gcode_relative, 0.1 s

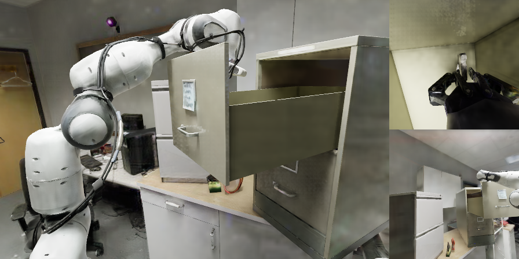R 421 -216 530, -10 19 -98, 64 76 9, 34. Camera -175 -548 681, 81 53 -25, 54 -84 -5

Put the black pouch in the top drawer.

G91 G1 X0.0 Y0.0 Z0.0 A0.0 B0.0 C0.0 S35.1
